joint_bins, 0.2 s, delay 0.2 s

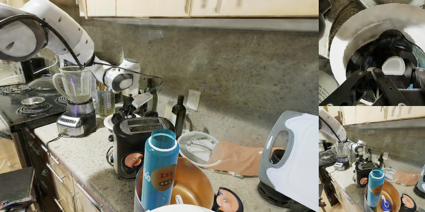R joints 17 41 11 -88 4 136 -97, 656 351 227, 5 21 -98, -88 -46 -14, 38. Camera 367 -413 658, 50 77 -39, 86 -51 9

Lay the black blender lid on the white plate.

128 128 128 128 128 128 128 0
